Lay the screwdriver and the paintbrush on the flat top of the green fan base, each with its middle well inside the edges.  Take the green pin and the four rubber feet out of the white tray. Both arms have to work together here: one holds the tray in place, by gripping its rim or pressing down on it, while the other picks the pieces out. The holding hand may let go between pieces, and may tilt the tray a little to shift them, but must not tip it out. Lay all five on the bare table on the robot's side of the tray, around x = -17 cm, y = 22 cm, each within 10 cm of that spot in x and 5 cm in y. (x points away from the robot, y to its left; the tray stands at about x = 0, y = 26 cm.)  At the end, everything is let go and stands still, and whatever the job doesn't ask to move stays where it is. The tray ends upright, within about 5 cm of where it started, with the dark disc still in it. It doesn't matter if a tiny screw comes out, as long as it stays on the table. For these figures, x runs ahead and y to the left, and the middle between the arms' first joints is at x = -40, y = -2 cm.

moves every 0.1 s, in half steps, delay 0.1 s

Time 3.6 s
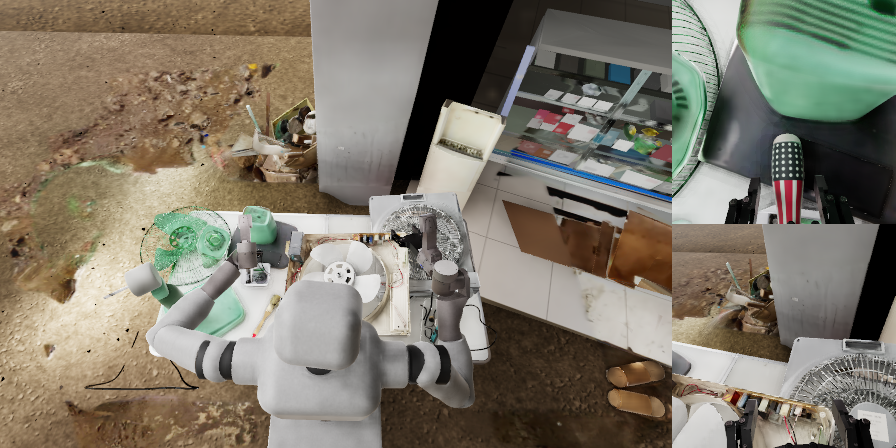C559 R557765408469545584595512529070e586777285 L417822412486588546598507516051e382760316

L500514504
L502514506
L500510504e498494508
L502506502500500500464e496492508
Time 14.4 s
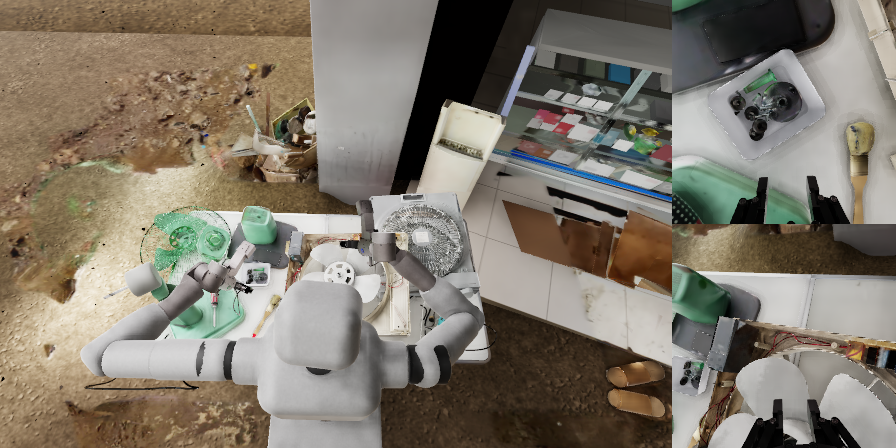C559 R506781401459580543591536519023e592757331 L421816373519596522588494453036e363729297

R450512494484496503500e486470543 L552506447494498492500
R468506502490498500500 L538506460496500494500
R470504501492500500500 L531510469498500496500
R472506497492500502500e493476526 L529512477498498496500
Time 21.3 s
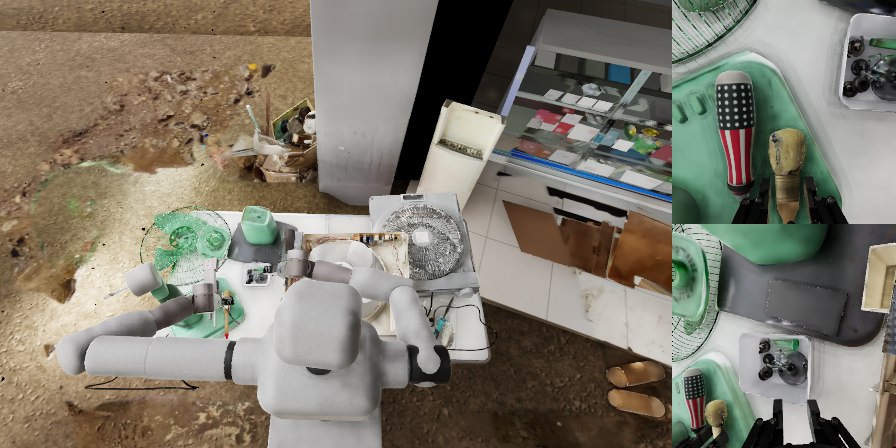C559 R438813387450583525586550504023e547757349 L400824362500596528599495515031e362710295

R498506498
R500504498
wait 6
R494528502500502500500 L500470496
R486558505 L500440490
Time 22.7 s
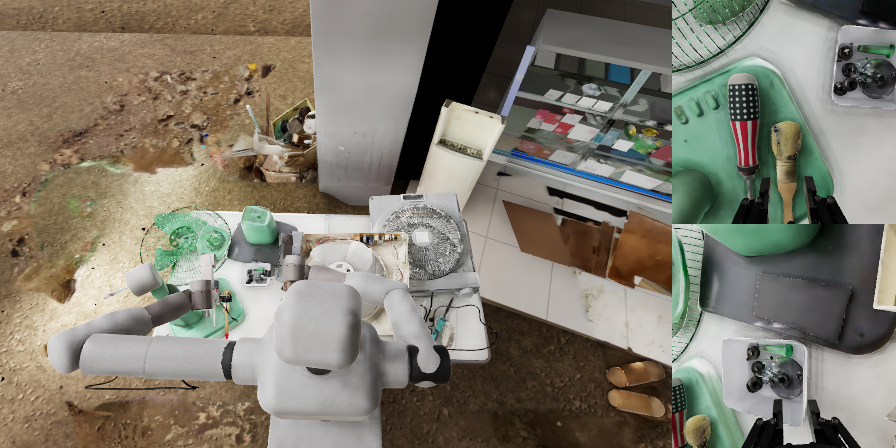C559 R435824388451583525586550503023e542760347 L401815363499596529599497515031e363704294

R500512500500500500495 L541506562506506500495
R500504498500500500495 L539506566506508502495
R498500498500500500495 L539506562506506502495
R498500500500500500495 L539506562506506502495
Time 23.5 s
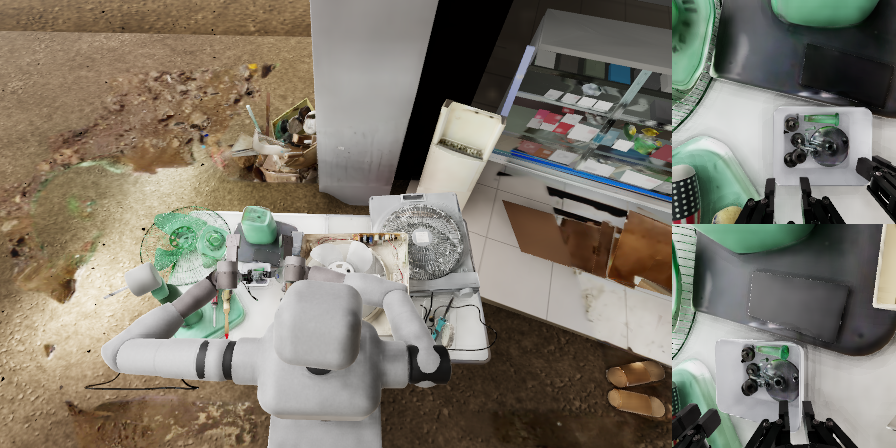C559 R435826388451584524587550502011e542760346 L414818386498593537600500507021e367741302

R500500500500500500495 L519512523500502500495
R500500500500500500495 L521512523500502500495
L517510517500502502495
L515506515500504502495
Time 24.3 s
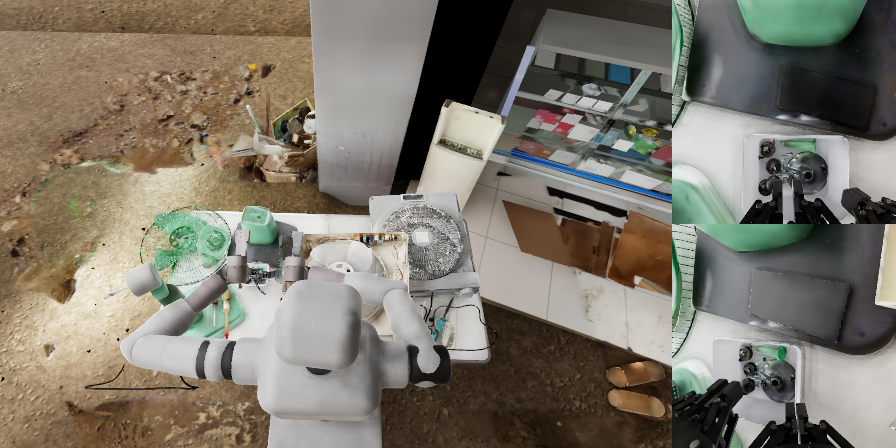C559 R435826387451584524586550503001e542759347 L420822393498593537600500506007e372750307

L508504508500502500495e503496516
L506502504e499492512
hold
hold
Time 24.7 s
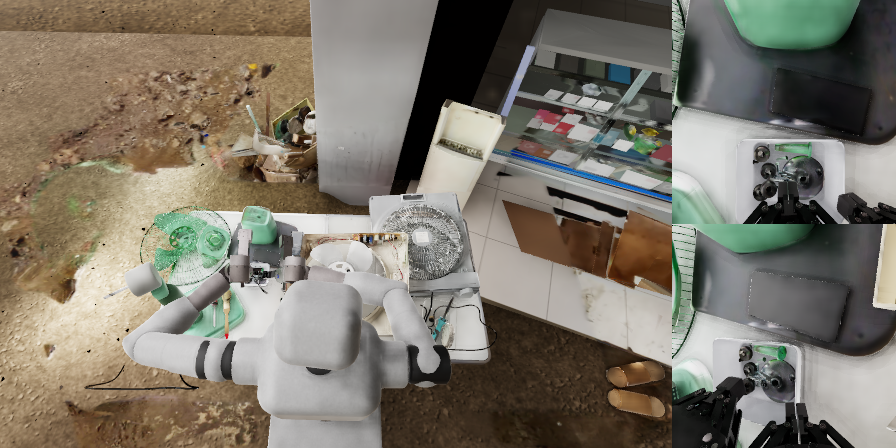C559 R435826388451584524587550502001e542759347 L422823394498593537600500504000e373751309

hold
L498498502500500500508
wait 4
L499522518490502500490
L498546538480506501500
L500542538482506501500
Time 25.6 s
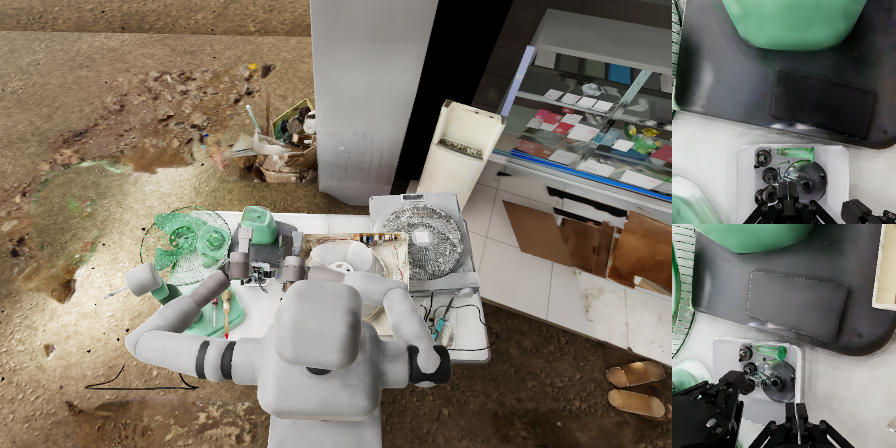C559 R435826388451584525587550502001e542759347 L421825396498594533600501503000e374752311

L501528524492502498500
L503522512
L500518502e500494510
L502510498e496488510
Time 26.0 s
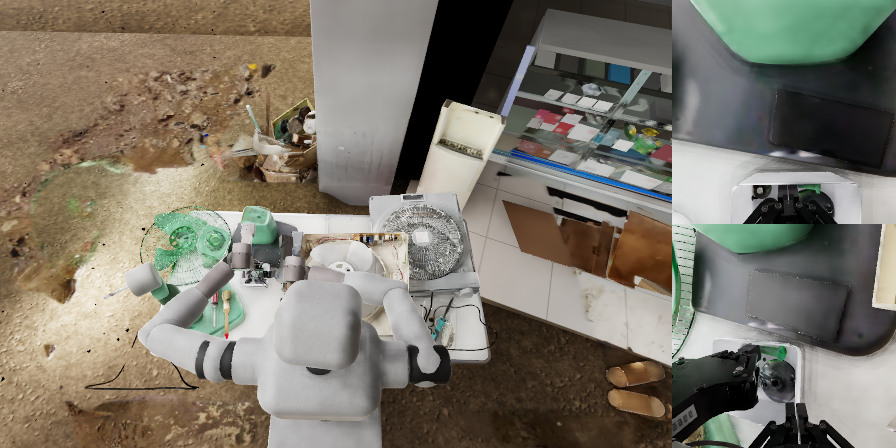C559 R435826388451584524587550502001e542759347 L421831400500596528600500502000e379755316

L508502502
L520502501
L520502501
L512502499
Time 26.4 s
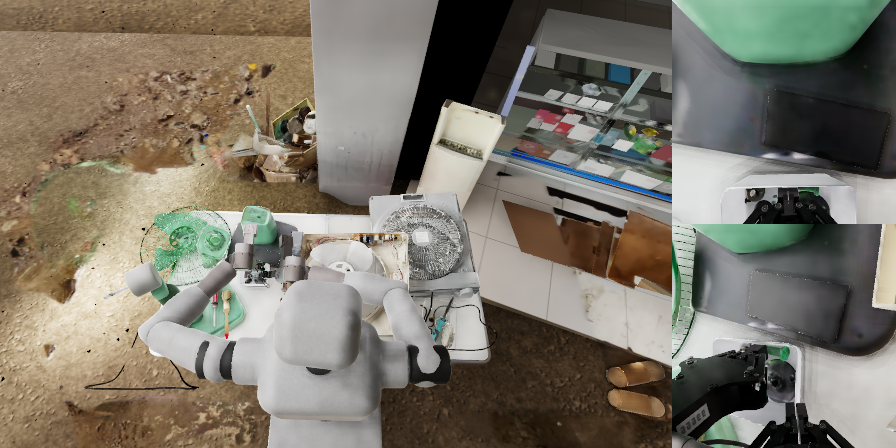C559 R435826388451584524587550502001e542759347 L423832401499596528600500502000e379755318

L504492498
L502482496
L502474494508496494540
L502474490515494487540
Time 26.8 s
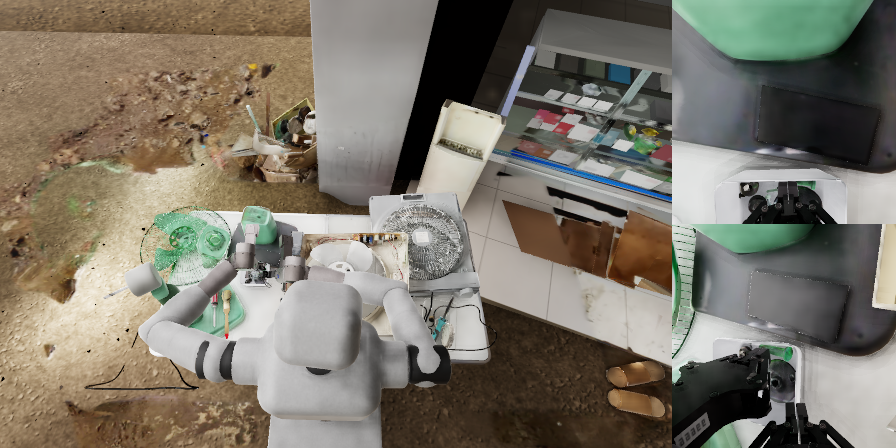C559 R435826388451584524587550502001e542759347 L424830400500596528600499502004e378754317

L499480482517492485539e462466456
L501482478517492485519
L499490484510496494507
L499500488
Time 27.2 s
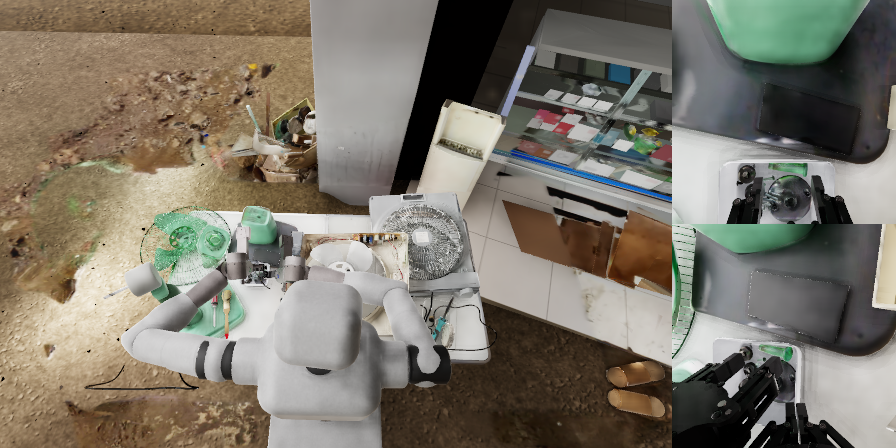C559 R435826388451584524587550502001e542759347 L424825398508592539599489507045e372748310

hold
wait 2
L500508508492506498500
L503516512486512497500
L503516516488512497500
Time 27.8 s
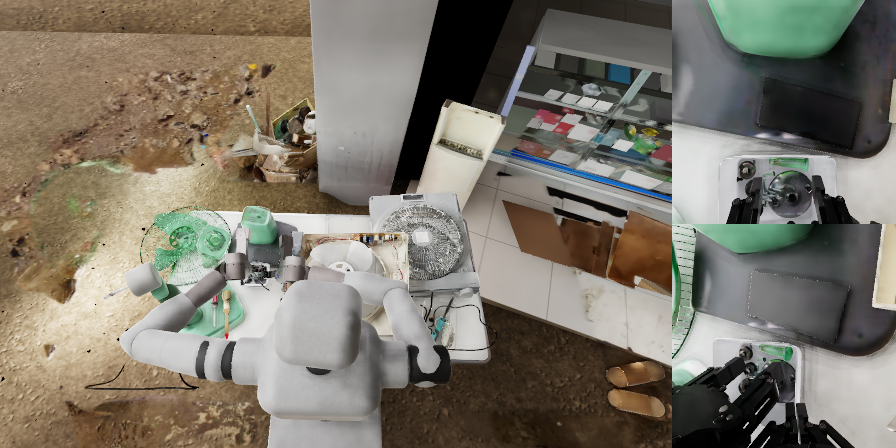C559 R435826388451584524587550502001e542759347 L424826398510593536599488505046e372748311

L503512512490510498500
L502512506490510498500
L504512506490510498500
L502514504490508498500
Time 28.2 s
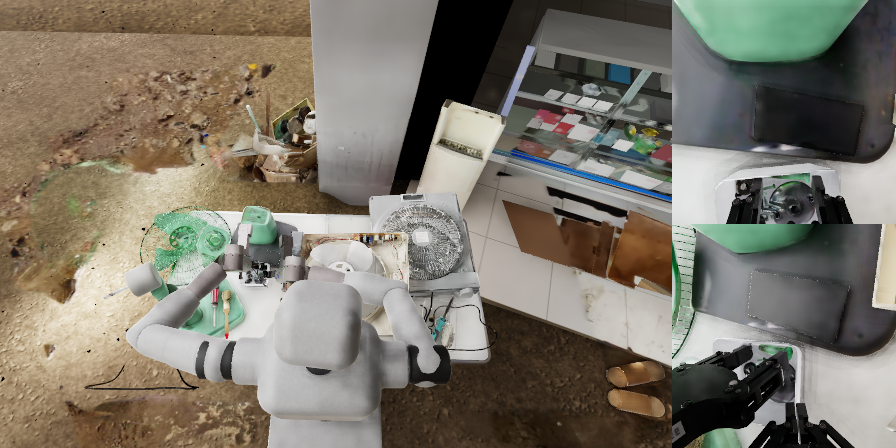C559 R435826388451584524587550502001e542759347 L424829400513595529599487499046e374750314

L504512504494506498500
L504512502
L504508500500502500495
L502504500500500500495
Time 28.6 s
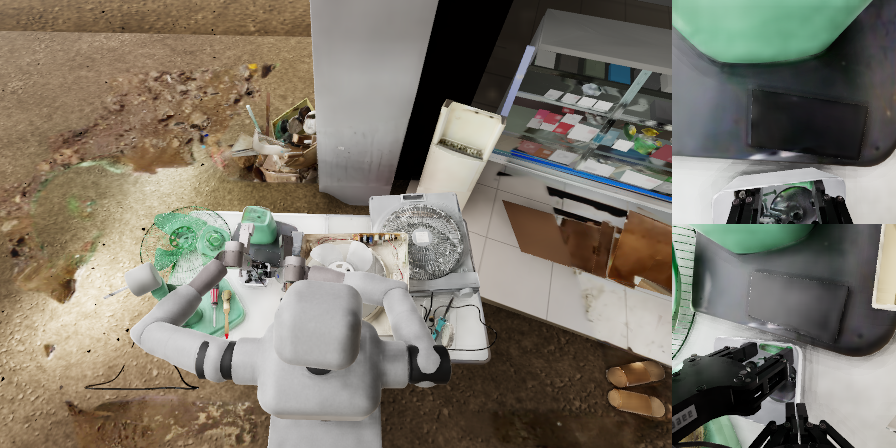C559 R435826388451584525587550502001e542759347 L425831400515596525599486497046e376751316

L502502500500500500492
L502500500500500500492
L502500500500500500492
L502502500500500500493
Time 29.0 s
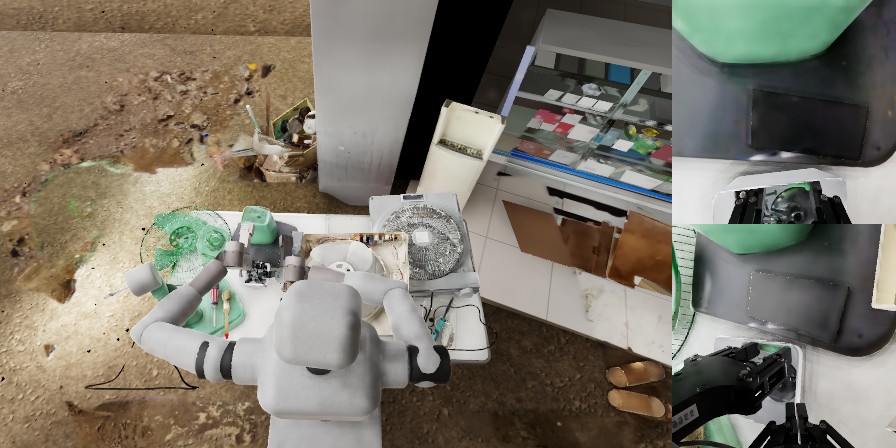C559 R435826388451584525587550502001e542759347 L425831400514596525599486496040e376751316

L502500500500500500495
L502500500500500500506
hold
hold
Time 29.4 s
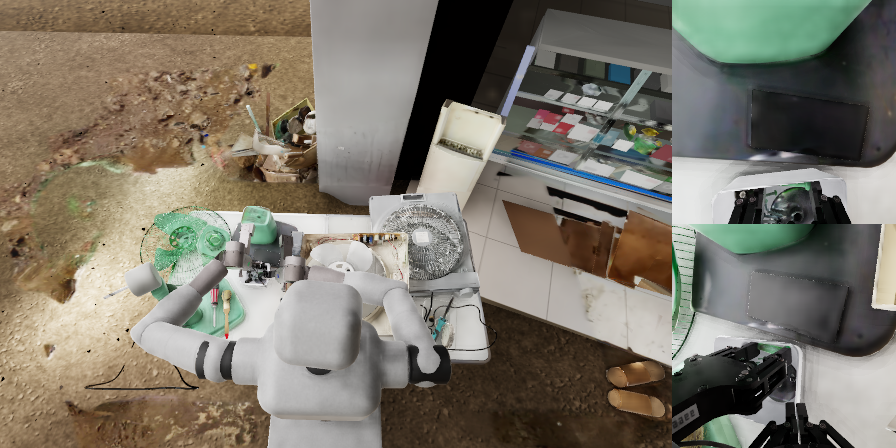C559 R435826388451584525587550502001e542759347 L425831400514596525599486496040e376751316

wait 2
L494472494506492506500
L485442489513484511500
L481432473517482513500
L480436459519480513500
L489466436510490508500
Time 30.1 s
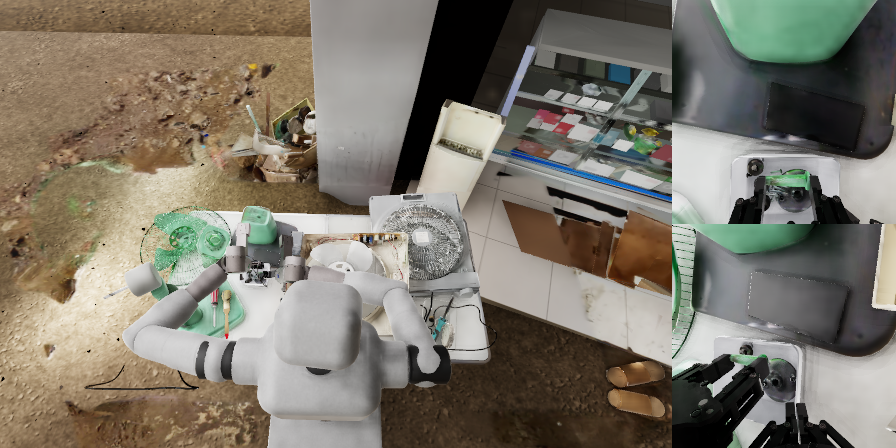C559 R435826388451584525587550502001e542759347 L422821397504593535599493508040e372747312

L498490424
L496502420
L497500444
L510510447496502500500
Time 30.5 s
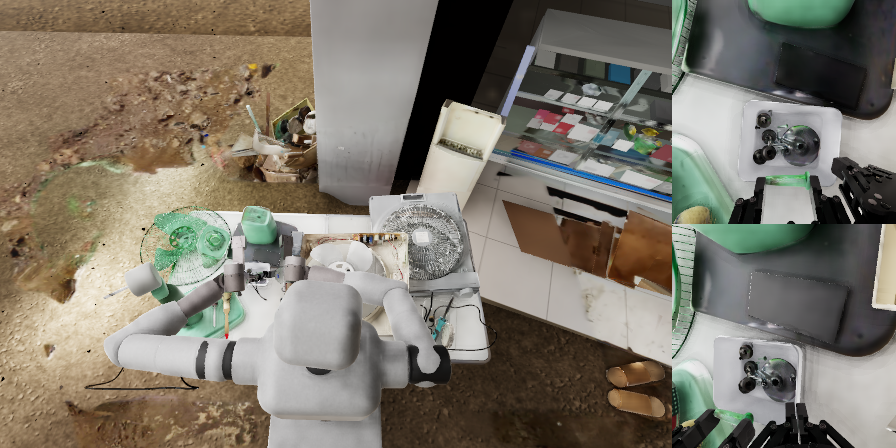C559 R435826388451584525587550502001e542759347 L422819384501592538599494510040e367740304

L523516443494500496500
L529522431492502494500
L518516451496502498500
L520518453494502496500
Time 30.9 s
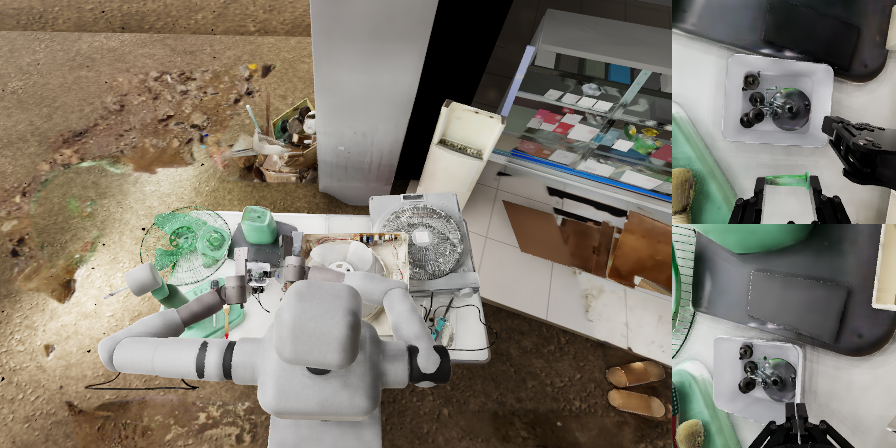C559 R435826388451584525587550502001e542759347 L426821373504593535599492510040e366738301

L528520451494502494500
L530522449494502496500
L524518457494502496500
L517512471496502496500
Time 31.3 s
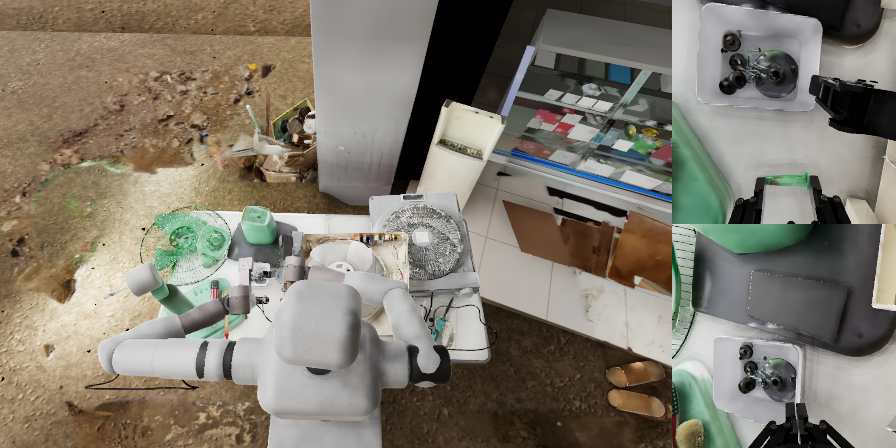C559 R435826388451584525587550502001e542759347 L431825364507595532599490510040e366738299

L509514480
L507516482498500500500
L509518482
L505514488498500498500
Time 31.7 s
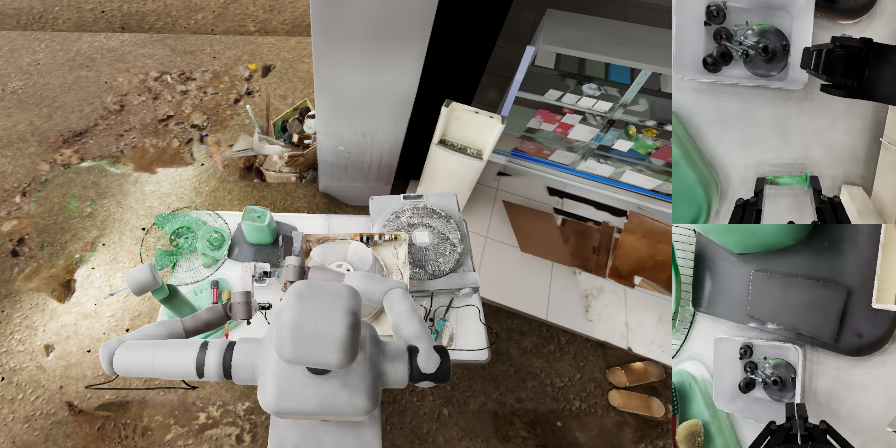C559 R435826388451584525587550502001e542759347 L434828360509595530599488509040e366739299

L502512490
L502512490
L502512490
L505512488498502500500
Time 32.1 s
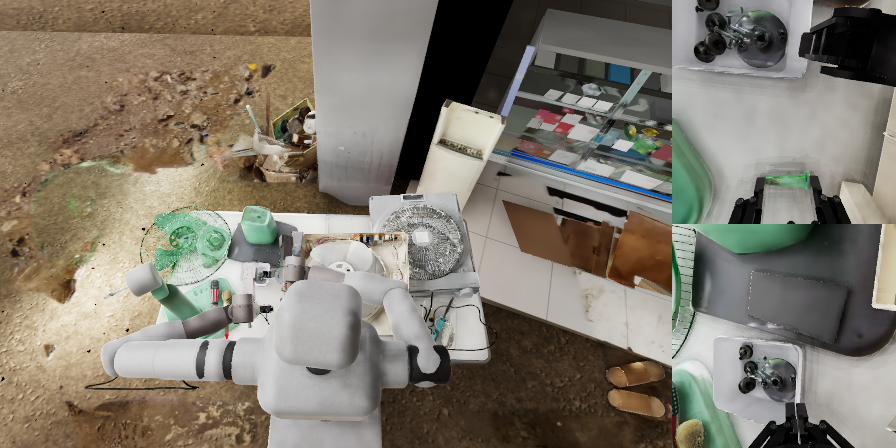C559 R435826388451584525587550502001e542759347 L435830358509595530599487510040e366740298

L502508494
L500504498498500500514
L498502498498500500509
L498500500500502500505
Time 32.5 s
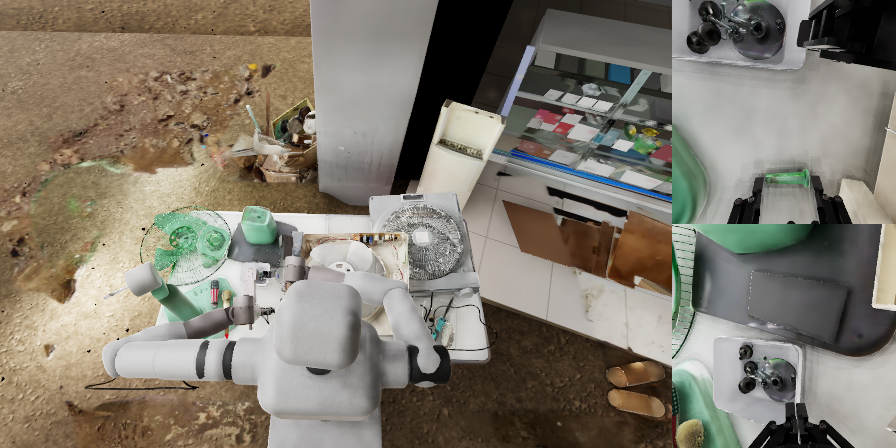C559 R435826388451584525587550502001e542759347 L435831357510595529599487510046e367741298

hold
L496500500
hold
hold
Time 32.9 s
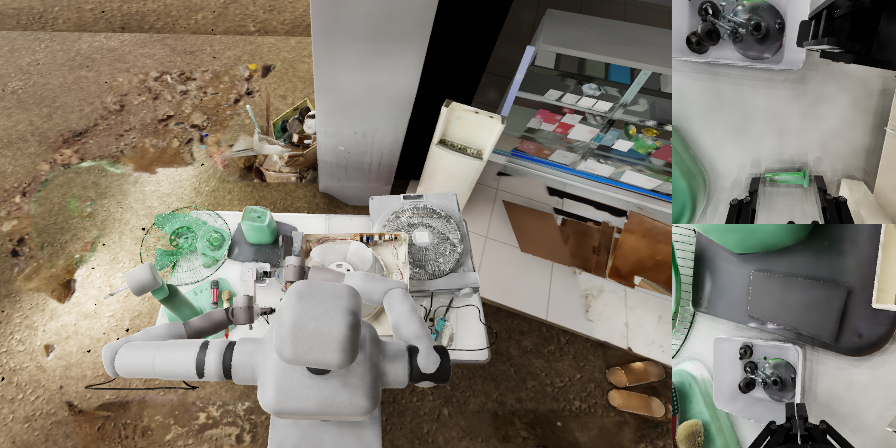C559 R435826388451584525587550502001e542759347 L435831357510595529599487510049e366741298

hold
hold
hold
L487470521500502502500
L476440543502502504500
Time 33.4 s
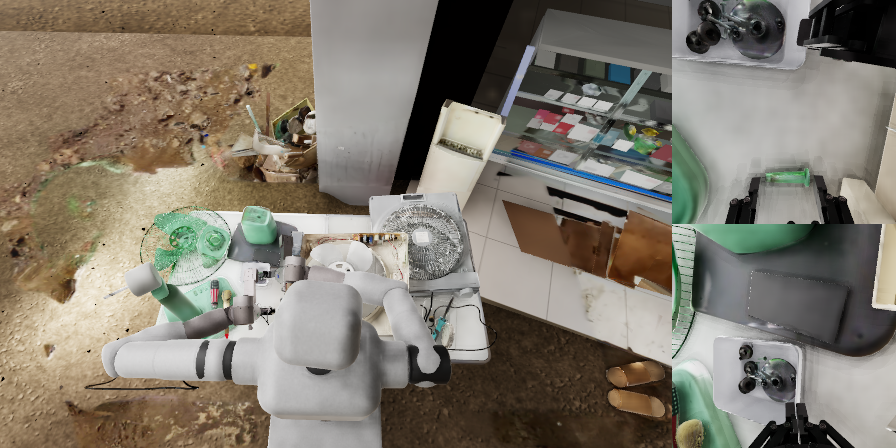C559 R435826388451584525587550502001e542759347 L435831357510596528599487509049e366740298

L465446570508502508492
L463472574510504510492
L461488570508504510484
L465490570508506510484
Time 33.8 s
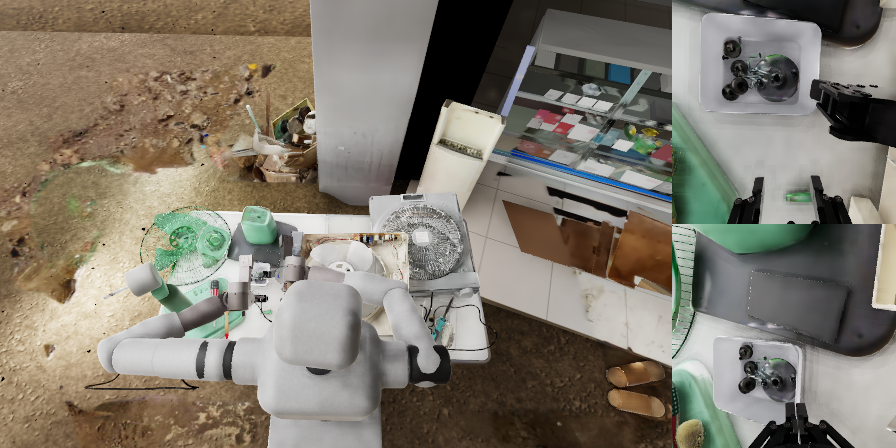C559 R435826388451584525587550502001e542759347 L428823368505595531600492506041e366738301

L465490570506506510484
L467490570506504508484
L478496575506502506484
L488506577504500504486
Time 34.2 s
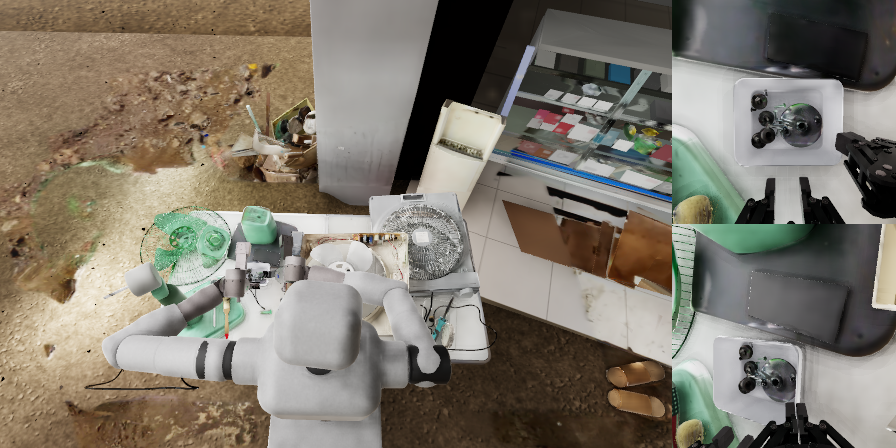C559 R435826388451584525587550502001e542759347 L421822381501594535600499501019e367740304

L496512576502500502489
L491526570502498500492
L491538563500498500495
L490544553
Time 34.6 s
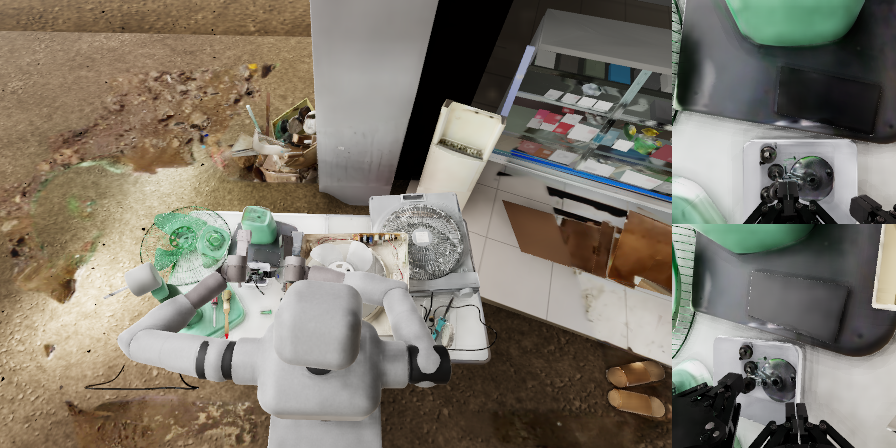C559 R435826388451584525587550502001e542759347 L419826395499593536600501501000e372747310

L498532534
L499524516
L494514504500502504500
L488506501500500510500
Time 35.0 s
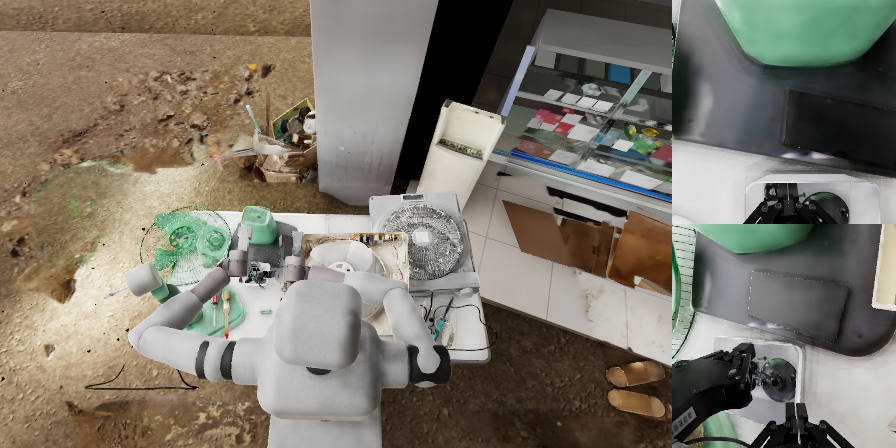C559 R435826388451584525587550502001e542759347 L417832401498593536600501502000e375751314

L492504500500500506500
L502506500
L512506497500500494500
L518504495500500490500
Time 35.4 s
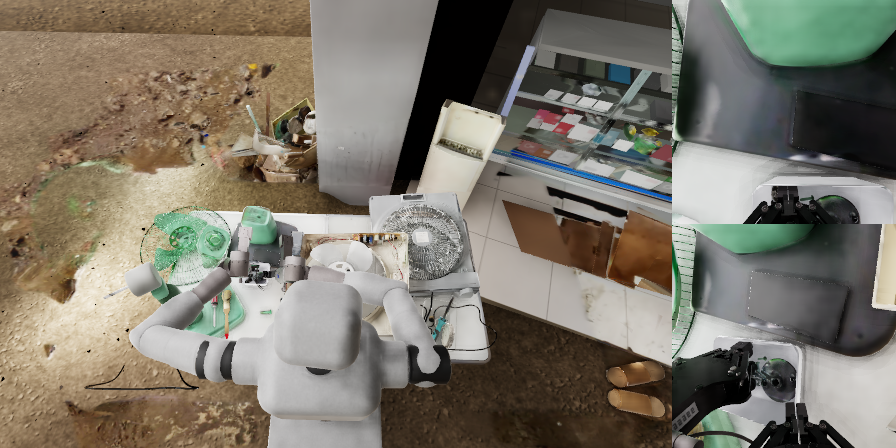C559 R435826388451584525587550502001e542759347 L416832401495593536600504501000e375752314

L528504497500500492500
L536504498
L532504498
L520504497
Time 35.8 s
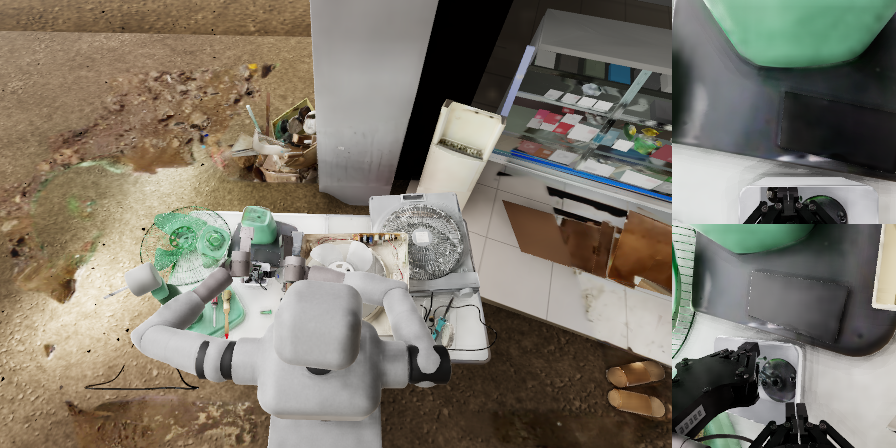C559 R435826388451584525587550502001e542759347 L419833401498593536600502501000e376753314

L508494498
L506482498
L491468484504500500524
L477456475510500500524e468470459
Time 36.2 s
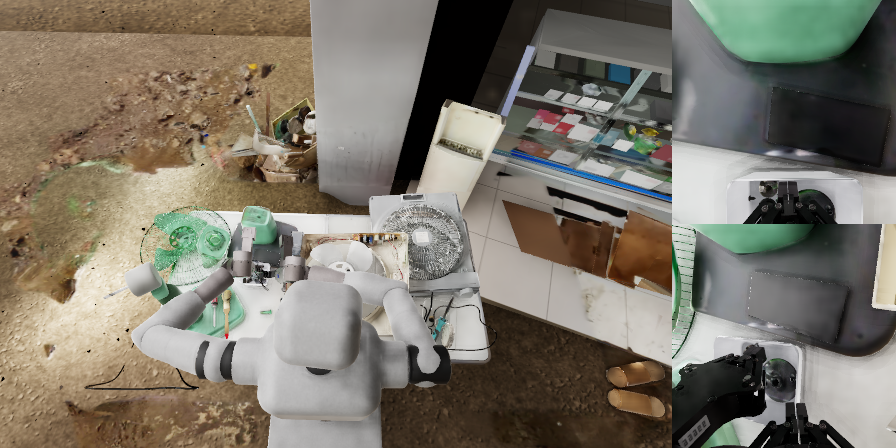C559 R435826388451584525587550502001e542759347 L421831400499593536600501501002e376752314

L481472479506498500519e478480467
L496492492
hold
hold
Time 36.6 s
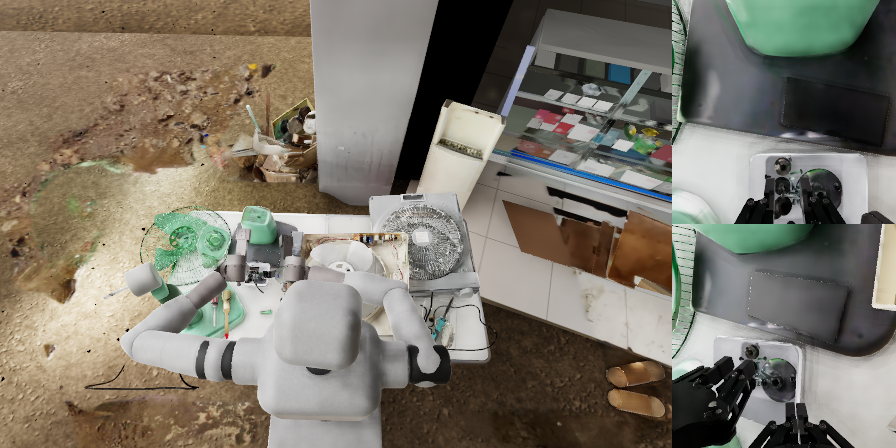C559 R435826388451584525587550502001e542759347 L418826397499592539600501501023e373750310

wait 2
L511514516498500498492
L522530531494502498492
L515532525494504500486
L505524514498504500489
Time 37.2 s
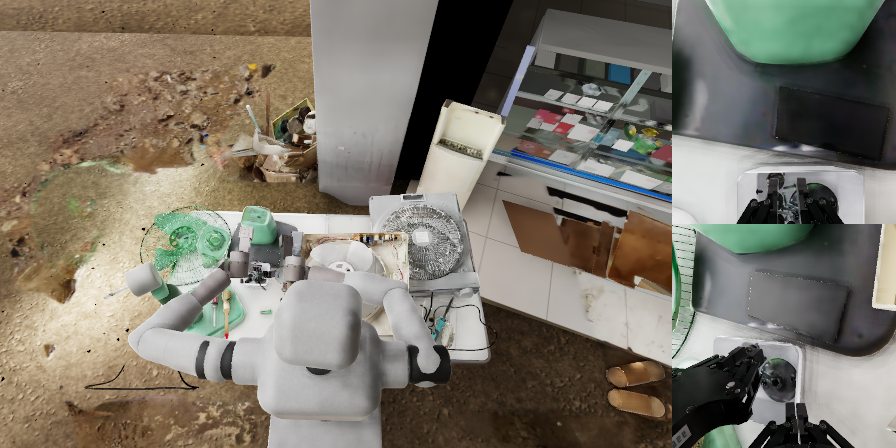C559 R435826388451584525587550502001e542759347 L420830400500593537600500501015e375752312

L490514504498502502491
L484506501498500502495
L488504501
L492506498
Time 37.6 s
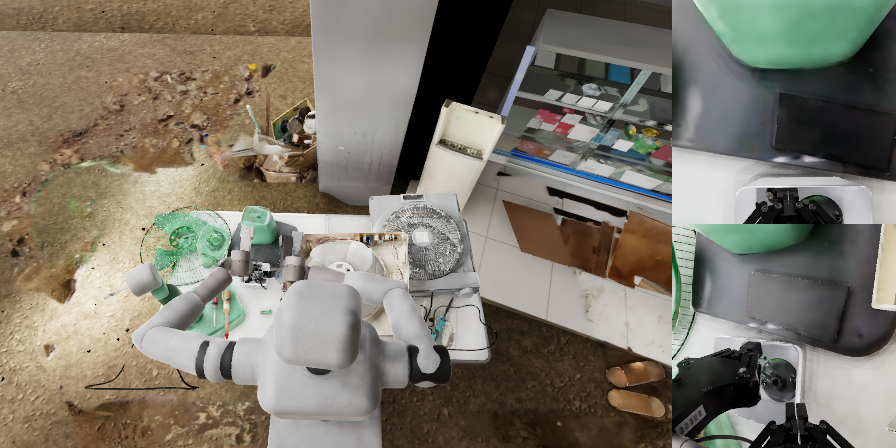C559 R435826388451584525587550502001e542759347 L420832402500593536600500500000e376754314

L502506496
L510504494
L512504493
L514504495
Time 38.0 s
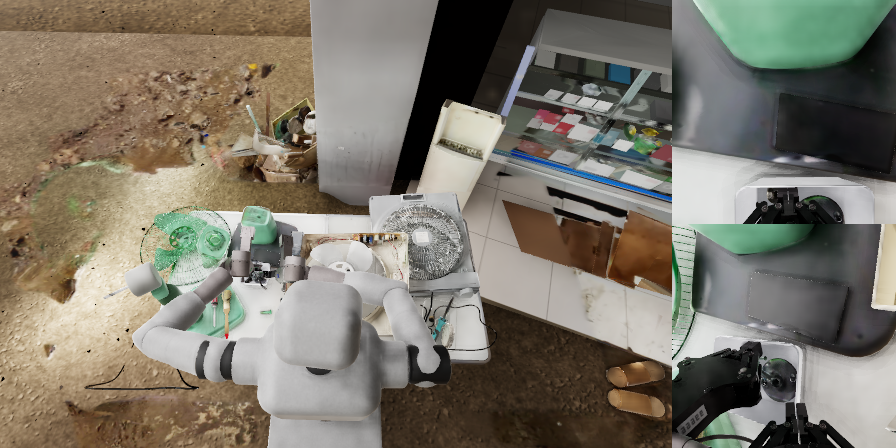C559 R435826388451584525587550502001e542759347 L420833402499593536600501500000e377754314

L510504498
L508504498
L506494496
L504482496
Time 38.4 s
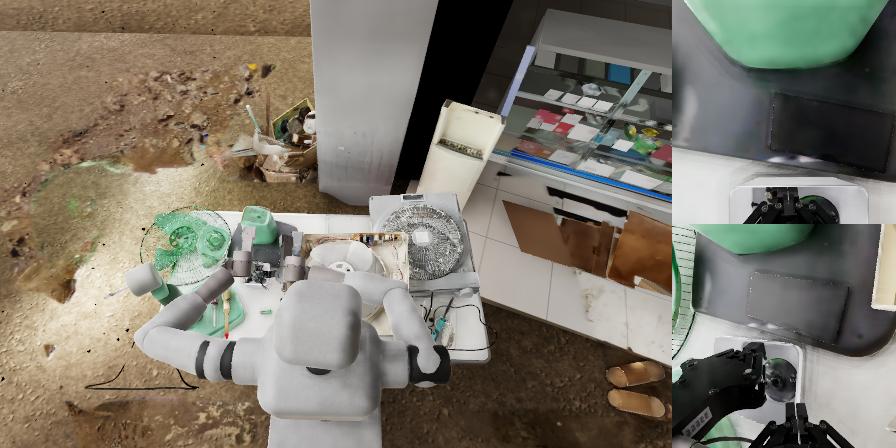C559 R435826388451584525587550502001e542759347 L421833401499593536600501500000e377754314

L489468484504502500524
L475456475510502500524
L479474479506500500519
L492492490
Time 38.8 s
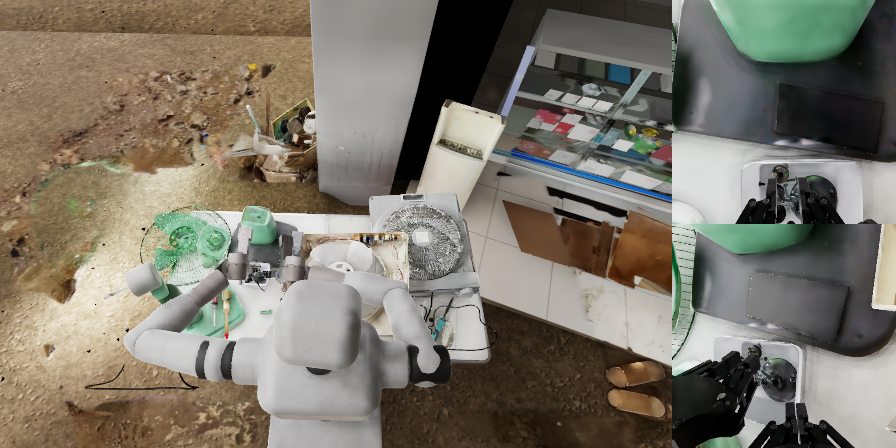C559 R435826388451584525587550502001e542759347 L419827398500592539600500500021e373750310

hold
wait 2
L500510506498500502500
L501518512496500504500
L503520514496502506500
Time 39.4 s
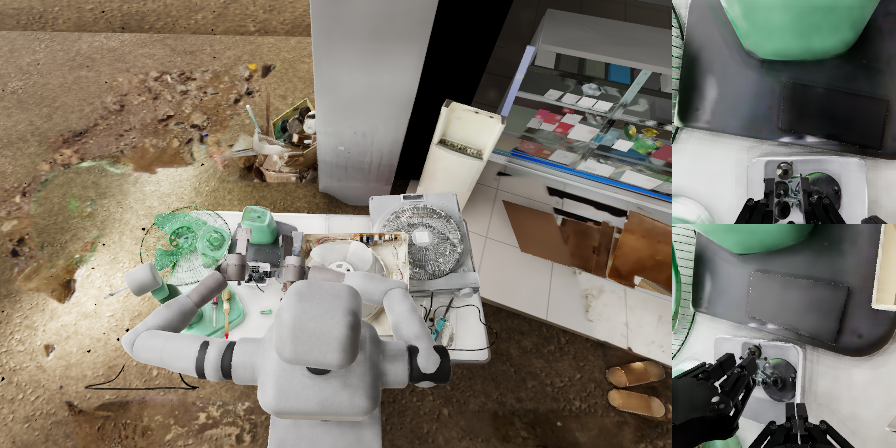C559 R435826388451584525587550502001e542759347 L418827398499592539600501500023e373750310

L501516512496502504500
L500514508496502504500
L500514508
L502510504
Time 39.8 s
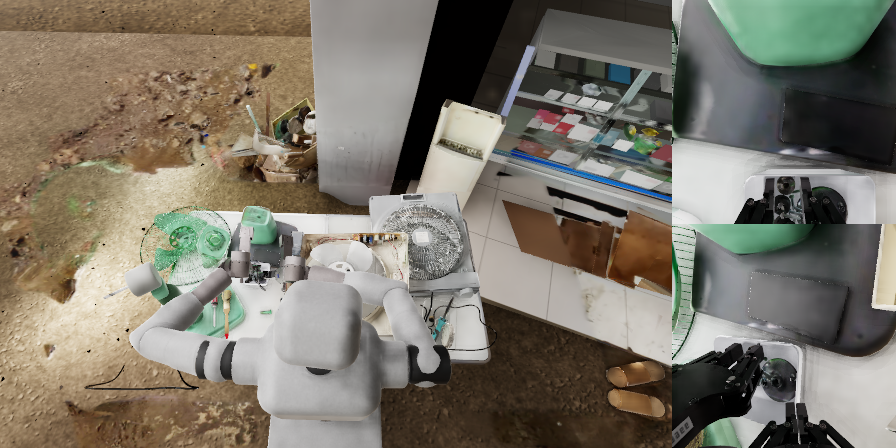C559 R435826388451584525587550502001e542759347 L418831401496593537600504500023e376753313

L502510502
L502510502
L502510500498502502495
L500506500498502502495
